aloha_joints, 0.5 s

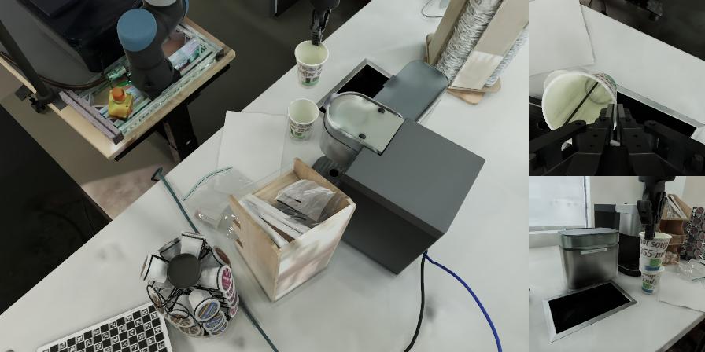R joints -165 -85 90 -95 -97 174, 483 241 262, 5 -11 -99, -37 92 -12, 4. Camera 935 -486 1105, -30 35 -89, 75 66 1
[-2.871, -1.489, 1.564, -1.664, -1.695, 3.032, 0.05]

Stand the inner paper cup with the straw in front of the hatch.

[-2.810, -1.474, 1.576, -1.680, -1.697, 3.091, 0.05]
